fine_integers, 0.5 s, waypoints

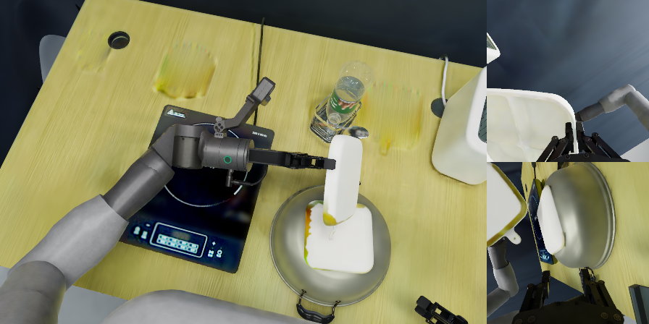R 213 -303 130, 46 81 -38, -18 -33 -93, 40. L 382 -66 293, 5 -98 19, -45 15 88, 4. Camera 131 21 884, 34 9 -93, 25 -97 0
21317,-30331,12979,-19088,4983,-3436,4050,38234,-6607,29348,13641,-2786,4203,435

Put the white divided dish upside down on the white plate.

21319,-30326,12981,-19098,4969,-3442,4032,35220,-13086,26651,13019,338,2053,0
